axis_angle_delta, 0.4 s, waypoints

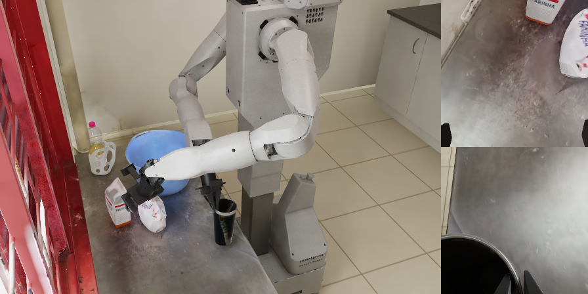R 349 367 191, 1 66 -75, 100 -1 0, 9. L 615 331 279, 24 -44 -86, -88 -48 0, 90. Base. Head 0 61. Camera 758 1527 1307, -29 -77 -56, -94 35 0

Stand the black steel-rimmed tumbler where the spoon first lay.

right position: -1.2 0.7 -2.0; rotation: -0.21 0.89 0.40 0.8; gripper: 0.0
left position: 0.0 -0.1 0.0; rotation: 0.44 -0.42 -0.79 0.6; gripper: 9.0
base: 0.0 0.0 0.0
